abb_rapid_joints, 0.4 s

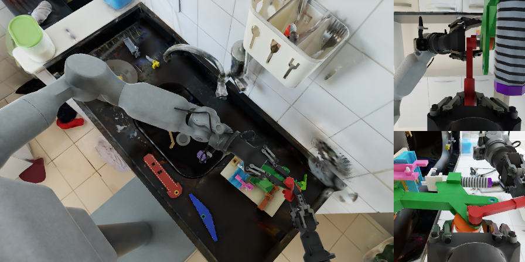R joints 40 29 -132 71 -28 31 69, 551 -292 363, 52 85 -10, 0 11 99, 54. L joints -7 -71 62 -74 108 22 -26, 517 -260 469, 10 -99 12, 99 10 1, 20. Camera 293 -157 1080, 23 25 -94, 73 -68 0
T_ROB_R: MoveAbsJ [40.3,29.4,-131.7,71.3,-28.0,31.5,68.7], vmax, fine, tool0;
T_ROB_R: g_MoveTo 53.8;
T_ROB_L: MoveAbsJ [-6.6,-71.5,62.4,-73.9,108.3,22.2,-26.0], vmax, fine, tool0;
T_ROB_L: g_MoveTo 19.8;

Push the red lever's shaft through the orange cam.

T_ROB_R: MoveAbsJ [40.3,29.4,-131.7,71.4,-28.0,31.5,68.7], vmax, fine, tool0;
T_ROB_R: g_MoveTo 68.1;
T_ROB_L: MoveAbsJ [-6.6,-71.3,62.3,-74.1,108.3,22.2,-25.9], vmax, fine, tool0;
T_ROB_L: g_MoveTo 0.0;
